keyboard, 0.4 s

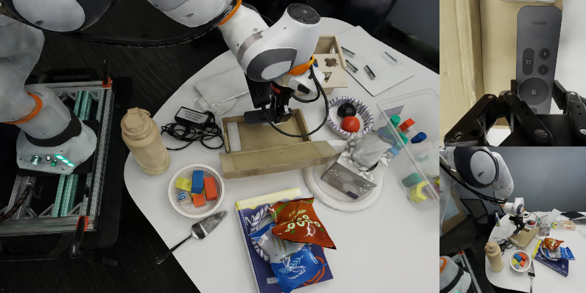R 170 719 476, 1 100 -2, -16 3 99, 48. Camera 804, 0 89 45, 100 0 0

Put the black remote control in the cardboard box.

> d1 f28 s16 e1 x40
